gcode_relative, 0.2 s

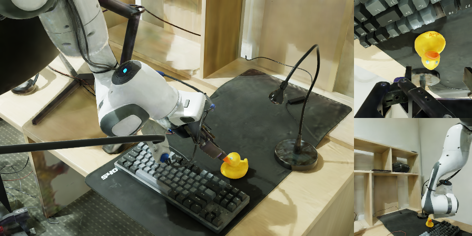R 644 -116 103, 59 -27 -76, 41 91 0, 72. Camera -32 -697 814, 56 60 -57, 73 -68 0

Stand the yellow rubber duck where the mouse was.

G91 G1 X13.4 Y-6.3 Z-15.0 A0.0 B0.0 C0.0 S72.0
